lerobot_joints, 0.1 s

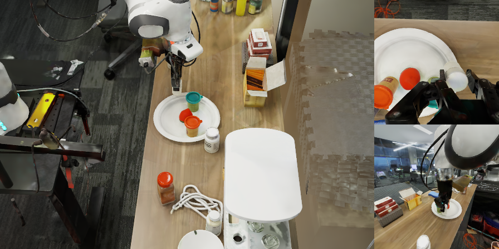R joints 4 19 5 -117 -3 135 9, 582 83 85, -3 0 -100, -1 100 0, 33. Camera 684 -959 1147, -4 63 -77, 100 6 0
{"j1.pos": 3.6, "j2.pos": 19.5, "j3.pos": 4.6, "j4.pos": -117.3, "j5.pos": -3.2, "j6.pos": 135.2, "j7.pos": 9.0, "grip.pos": 41}

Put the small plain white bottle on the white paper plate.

{"j1.pos": 0.7, "j2.pos": 16.1, "j3.pos": 3.3, "j4.pos": -122.5, "j5.pos": -2.7, "j6.pos": 138.8, "j7.pos": 4.6, "grip.pos": 0}
